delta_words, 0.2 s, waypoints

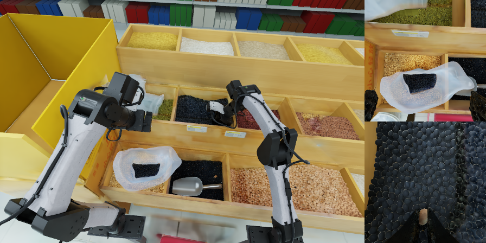R 179 679 550, -50 86 5, 8 -1 100, 10. L -154 487 384, 7 86 50, 100 -3 -9, 94. Camera 997, 2 78 63, 100 -2 0

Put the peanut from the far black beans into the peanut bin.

R right 5 up 18 away 4 tipaway 2 cw 1 close 3 L right 0
